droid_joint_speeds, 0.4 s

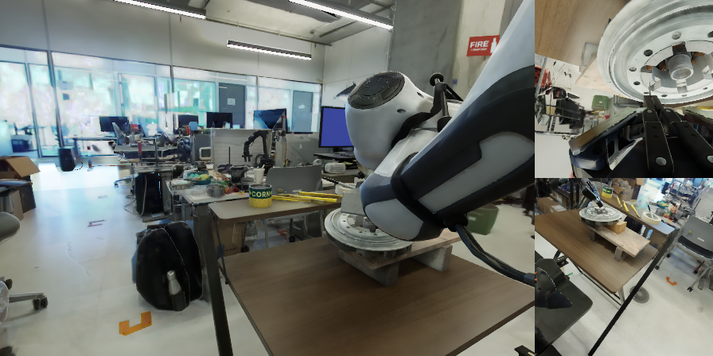R joints 81 76 -65 -117 33 156 65, 645 45 183, 41 -64 -65, 82 57 -5, 3. Camera 243 530 358, 89 -40 -20, -40 -91 2

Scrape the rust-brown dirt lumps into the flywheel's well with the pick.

[-0.01, 0.02, 0.01, 0.01, 0.00, 0.02, 0.01, 1.00]
